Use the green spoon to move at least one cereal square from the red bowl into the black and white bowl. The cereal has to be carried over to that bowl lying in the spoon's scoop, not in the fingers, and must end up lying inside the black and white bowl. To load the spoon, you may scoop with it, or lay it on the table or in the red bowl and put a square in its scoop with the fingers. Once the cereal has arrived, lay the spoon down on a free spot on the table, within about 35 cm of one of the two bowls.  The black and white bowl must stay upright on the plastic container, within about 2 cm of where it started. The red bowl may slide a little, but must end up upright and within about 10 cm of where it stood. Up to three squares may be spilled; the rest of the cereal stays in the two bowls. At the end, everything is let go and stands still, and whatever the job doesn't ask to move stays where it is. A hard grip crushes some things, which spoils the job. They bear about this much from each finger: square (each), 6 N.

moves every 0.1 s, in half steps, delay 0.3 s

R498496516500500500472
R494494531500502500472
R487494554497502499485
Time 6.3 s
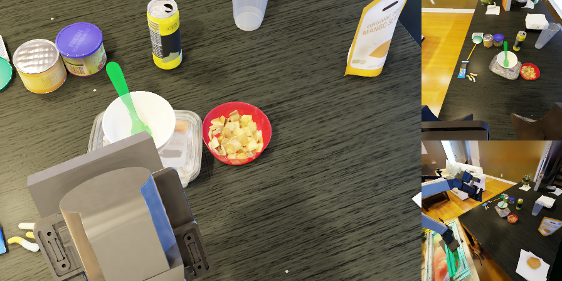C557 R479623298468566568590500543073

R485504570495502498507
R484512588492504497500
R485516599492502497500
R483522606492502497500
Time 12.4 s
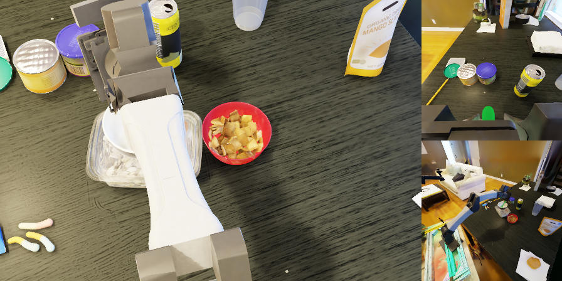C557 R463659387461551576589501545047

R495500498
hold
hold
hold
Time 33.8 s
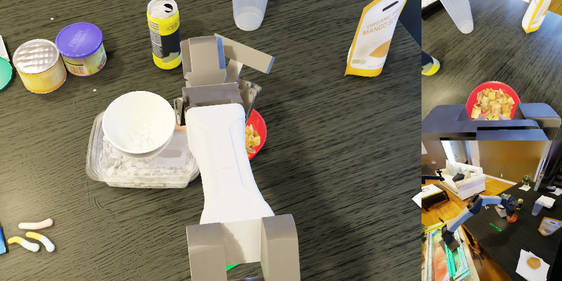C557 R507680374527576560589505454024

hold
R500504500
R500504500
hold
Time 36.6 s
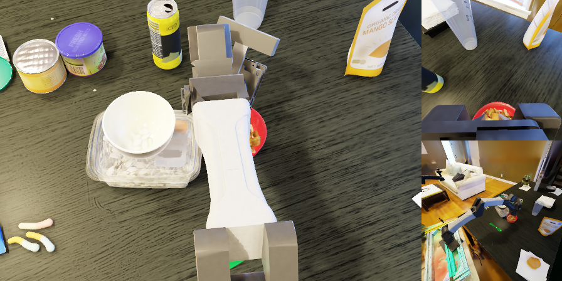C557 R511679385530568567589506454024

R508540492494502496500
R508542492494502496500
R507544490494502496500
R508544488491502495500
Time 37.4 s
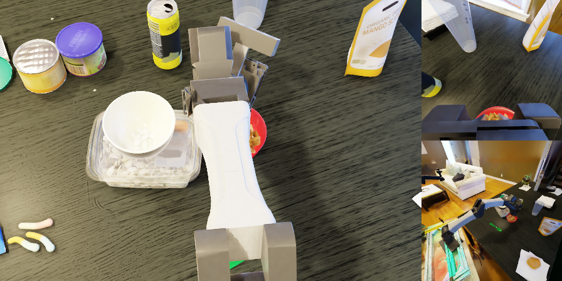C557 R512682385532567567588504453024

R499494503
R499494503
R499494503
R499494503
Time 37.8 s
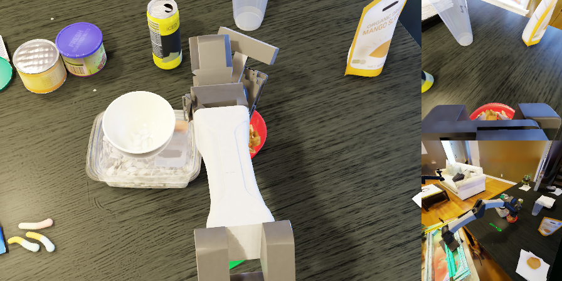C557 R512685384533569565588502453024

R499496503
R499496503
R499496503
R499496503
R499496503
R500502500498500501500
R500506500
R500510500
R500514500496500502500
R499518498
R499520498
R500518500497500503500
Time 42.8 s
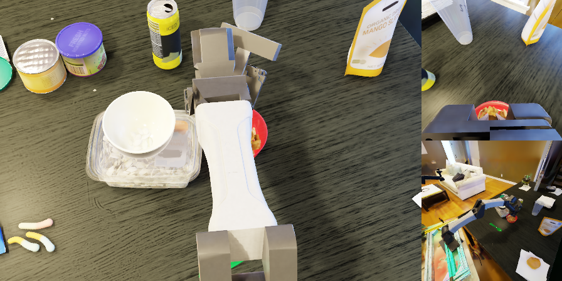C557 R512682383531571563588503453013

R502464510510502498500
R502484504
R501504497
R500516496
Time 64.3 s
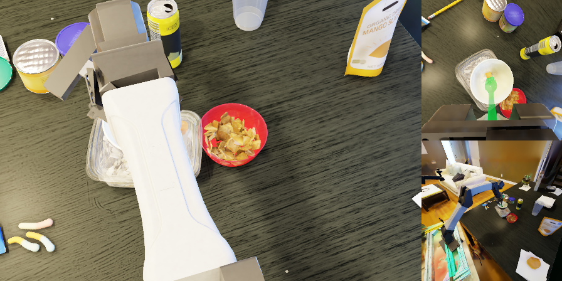C557 R482653354488589543549467581016

R504504498499492483490
R505500496500496489490
R505494496504500494490
R506486493506500499490
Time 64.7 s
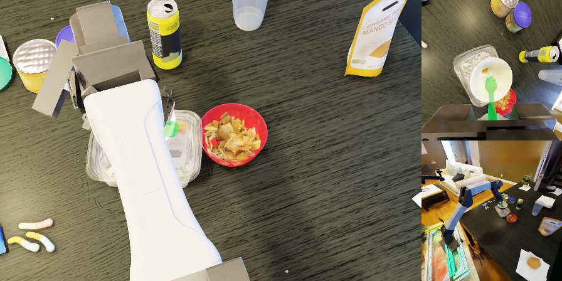C557 R482653355494589544536460585016

R507478486507500501490
R509462476509504509490
R506440480515508520490
R509438481514522542490
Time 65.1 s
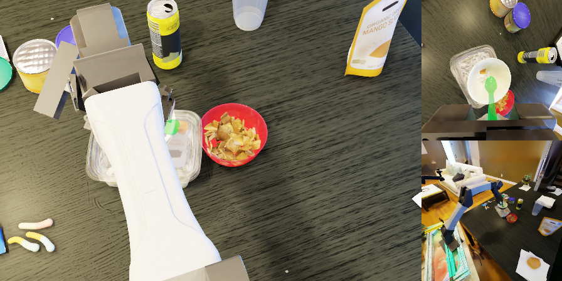C557 R483655356495589545535459584016

R513446481510534563490
R515458476503542580490
R510468469496544589490
R515478476496534589490
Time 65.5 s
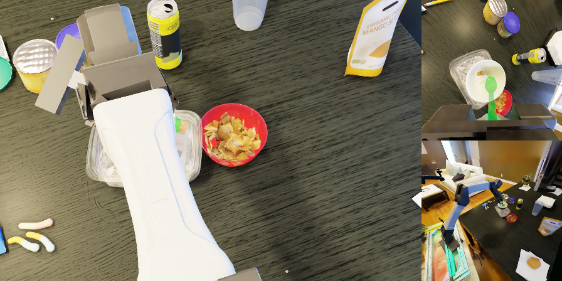C557 R484648357485582555547457577016

R523484483498526589490
R530494484497516573490
R533500481495508559490
R515498476495502544490
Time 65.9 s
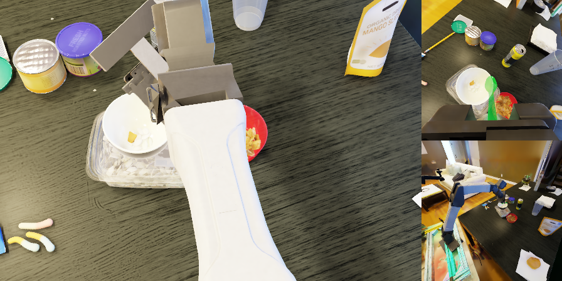C557 R491644359465567565576480562016

R502490475497498532490
R489484474498496521490
R485482476499496513490
R488482477500498509490
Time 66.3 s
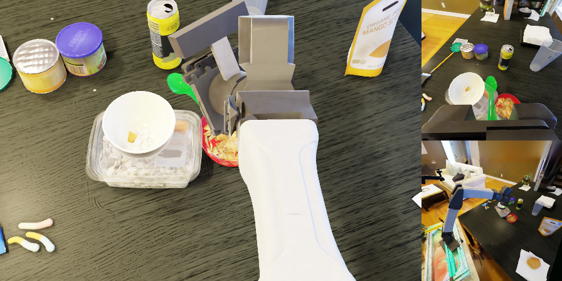C557 R499647360454558567582499557016

R490484478
R493482479
R496484480
R495484485
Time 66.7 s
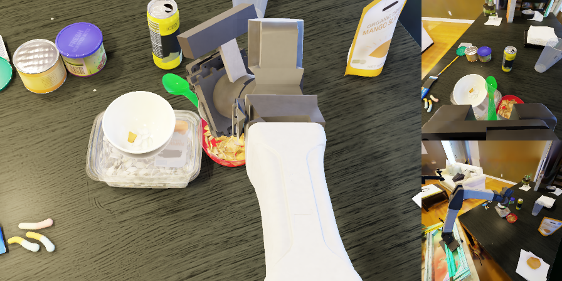C557 R498646360450556566581503558016

R498490490
R498500495
R499506498
R500508500
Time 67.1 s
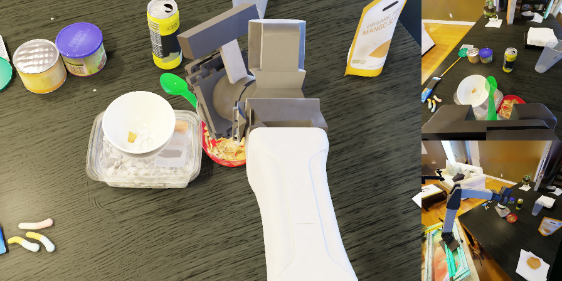C557 R497643358450555567581504558016

R500506500
R500506500
R500504500
hold
hold
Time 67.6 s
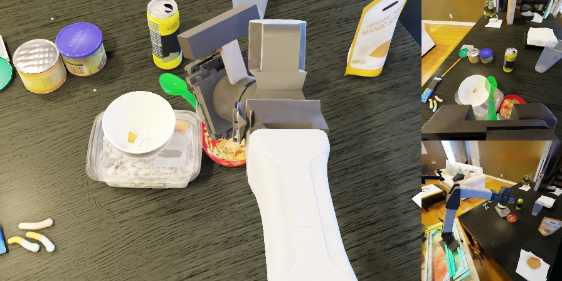C557 R497644357450555567582504558016

R499502494499504498490
R498500486501508497490
R509496470503518497490
R520484461505528496490
R524476446507536497490
R527478438510542498490
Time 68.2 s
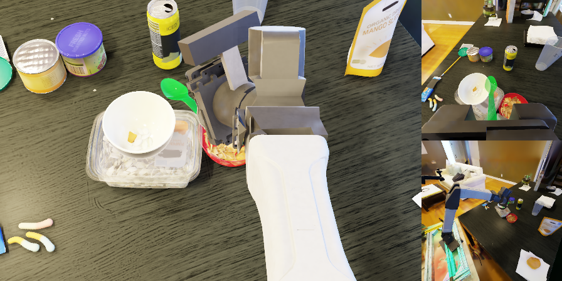C557 R498646355452555568583504555016

R530490425508546499490
R535502421507550501490
R542532418511558504490
R549556417516564506490
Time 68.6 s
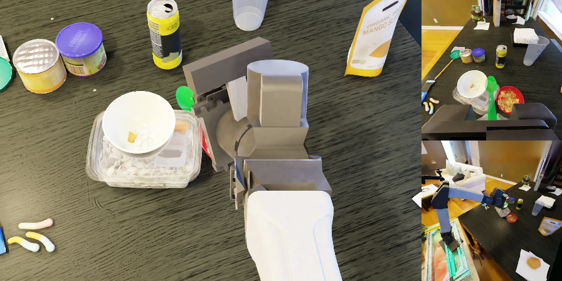C557 R502642344465550579592500540016

R543596439512562508490
R538624463509558509490
R527632488503546507490
R521644493496538506490
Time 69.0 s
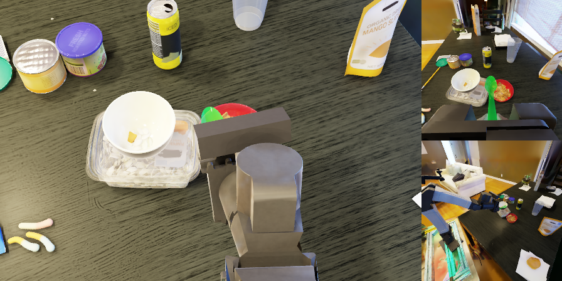C557 R507648332486538592599499515016

R517640488493532505490
R512628484495528504490
R511610475497524503490
R510600469496522502490
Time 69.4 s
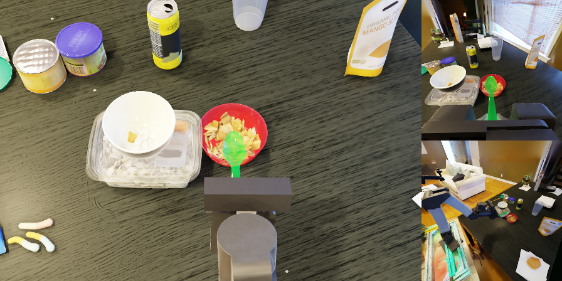C557 R509665331503529596600503496016

R511586467494518501490
R511574471492516501490
R509558476492512501490
R505548482493508499490
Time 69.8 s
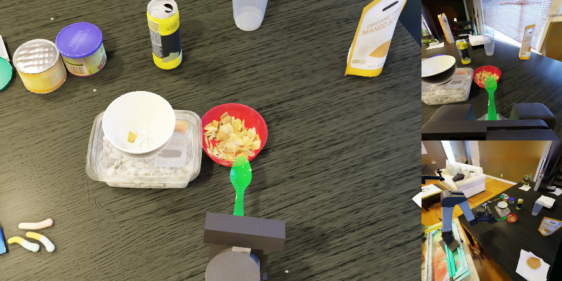C557 R510678328511526596599505487016

R503546481493506499490
R503550481490506498490
R502556479486504498490
R503556481486504498490
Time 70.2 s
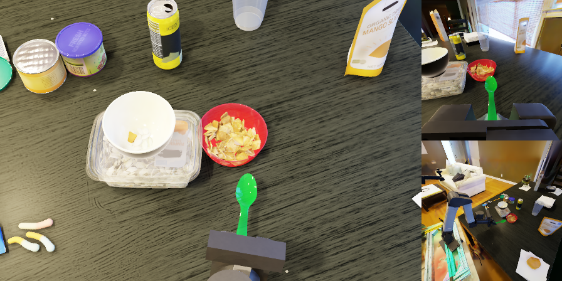C557 R511683325515527595598506483016

R501550482486504498490
R501548482488502497490
R501538487490502498490
R501532488490502498490
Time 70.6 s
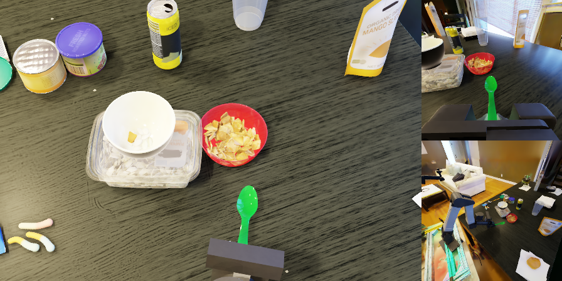C557 R511689323516531594598504482016

R501524493493502499490
R499520494495502498490
R499520494495502498490
R499522494495502498490
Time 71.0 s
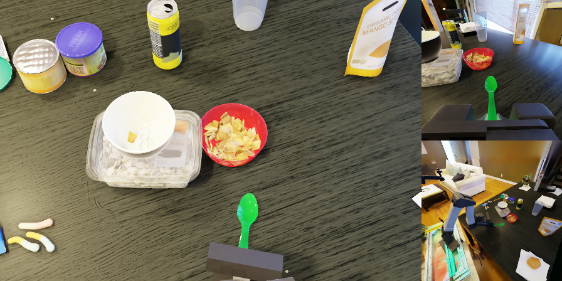C557 R512691322516533593598504482016

R500518496
R500510500
hold
hold
hold
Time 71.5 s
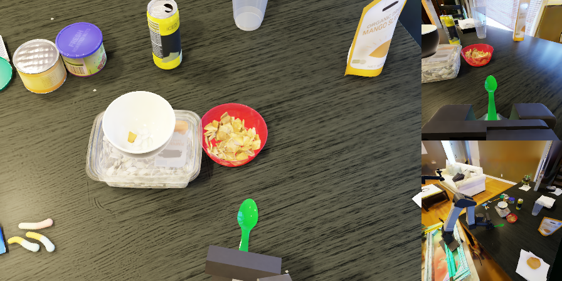C557 R512693321517535592598503481016

hold
R500498504
R499498503
hold
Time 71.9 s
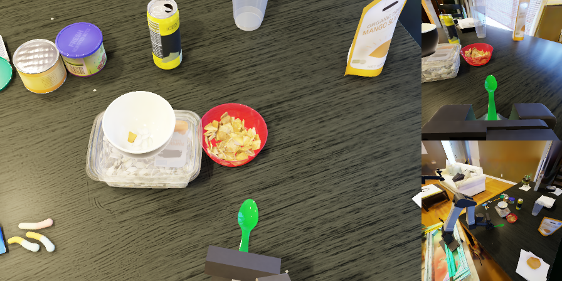C557 R512694320517536592598502481016

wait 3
R499498503500500500525
R499498503500500500525
R499498503500500500523
hold
hold
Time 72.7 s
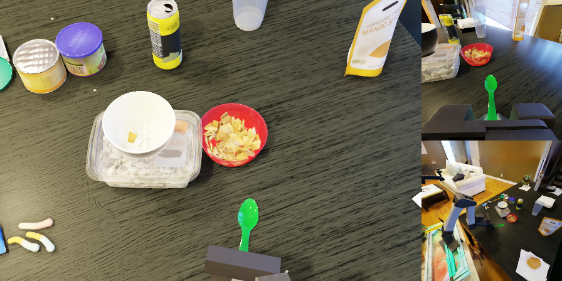C557 R512694321517535592598502481038

hold
hold
hold
hold
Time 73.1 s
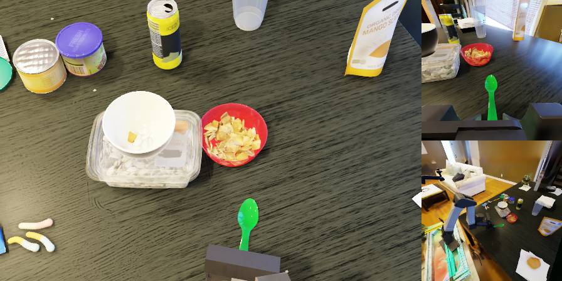C557 R512694321517536592598502481041

R499478507507500501500
R498460516512500501500
R495440524512500503500
R491420530511498504500
R488416527502498504533
R486420522495498504533
R486422508489498505520
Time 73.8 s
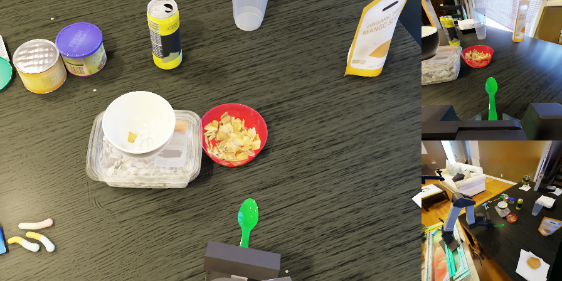C557 R511690322517536592598502481041

R487424499487496506500
R489422490487496506500
R487420486489496505500
R488428483492496506500
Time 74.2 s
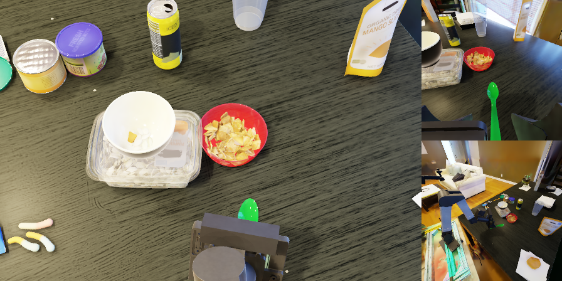C557 R511682321518548586598499480075

R486434484496496506500
R489448490499496507500
R489458494501496506500
R490470502504496505500
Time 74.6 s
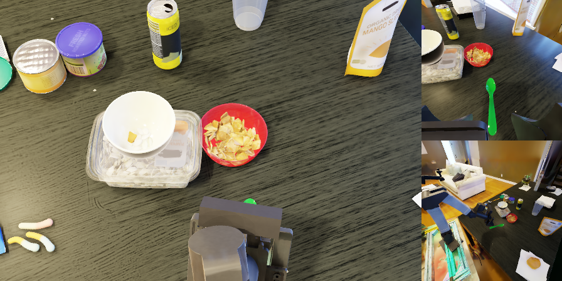C557 R510673316518558579598497480074

R490476507506496504500
R491480509506496504500
R491482509506496504500
R491482509506498504500
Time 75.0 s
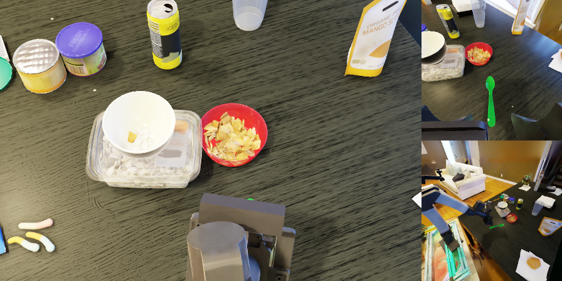C557 R510670314517560578598497481074

R491482509506498504500
R492484508504498505500
R496488506
R497494503
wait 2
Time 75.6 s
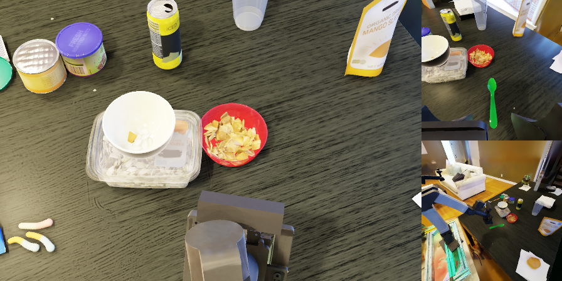C557 R509668315515558580598499482074

hold
hold
hold
hold
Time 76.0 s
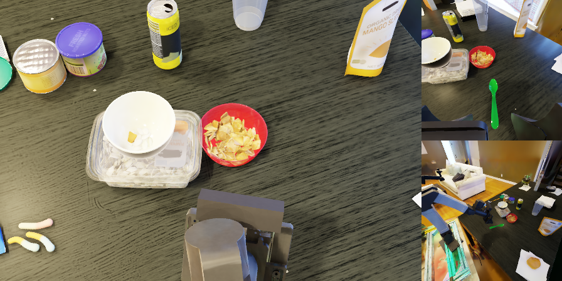C557 R509668315515559580598500482074

hold
hold
hold
hold
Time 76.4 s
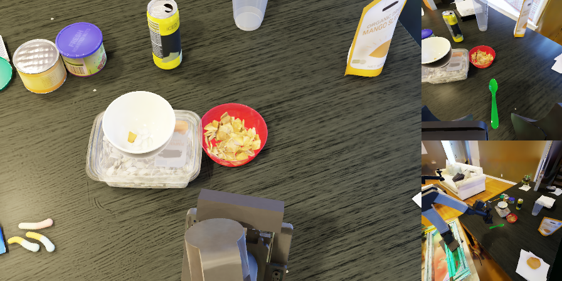C557 R509668315515559580598500482074

hold
hold
hold
hold
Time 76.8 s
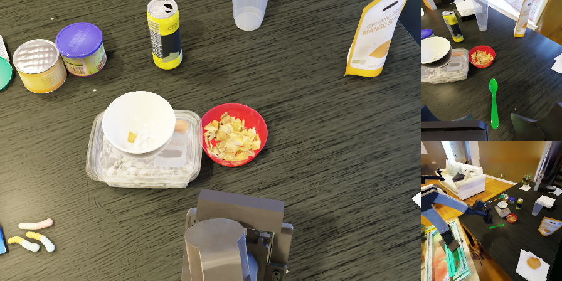C557 R509668315515559580598500482074

hold
hold
hold
hold
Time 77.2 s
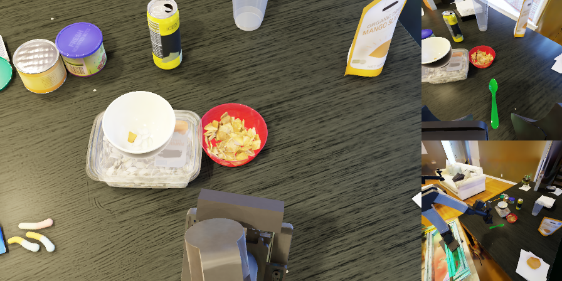C557 R509668315515559580598500482074

done
